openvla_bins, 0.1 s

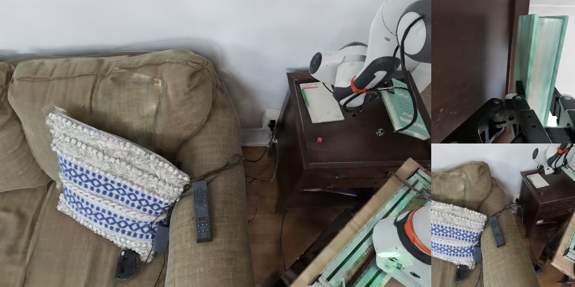R 611 -179 1069, 89 20 41, 45 -49 -75, 28. Camera 965, 0 -47 -88

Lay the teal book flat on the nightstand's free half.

129 129 130 128 128 128 0
